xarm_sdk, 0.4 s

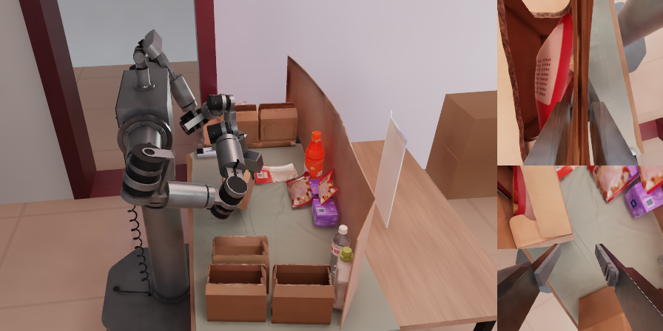R 358 -27 285, 19 29 -94, 83 -55 0, 40. L 296 141 220, -8 -24 -97, -95 31 1, 4. Camera 154 -1491 1347, 12 82 -56, 99 -14 0
right.set_servo_cartesian([358.3, -27.5, 285.3, 180.0, -20.4, 56.4])
right.set_gripper_position(433)
left.set_servo_cartesian([295.5, 141.1, 219.9, 179.6, -14.5, -108.2])
left.set_gripper_position(49)

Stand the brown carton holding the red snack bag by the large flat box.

right.set_servo_cartesian([355.9, -26.3, 284.1, 179.9, -20.3, 56.7])
right.set_gripper_position(425)
left.set_servo_cartesian([327.4, 150.8, 225.0, 181.4, -16.0, -99.4])
left.set_gripper_position(0)
